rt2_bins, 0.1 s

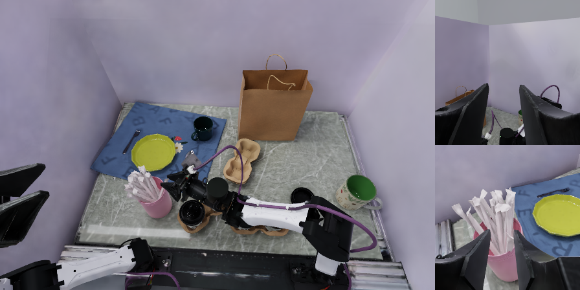R 207 215 239, 41 91 6, 90 -40 -18, 31. L 3 289 646, 41 -70 58, -86 -50 0, 41. Camera -120 39 935, 56 3 -83, 5 -100 0

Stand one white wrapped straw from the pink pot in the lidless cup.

0 128 127 128 128 127 128 161 129 127 129 128 128 128 137
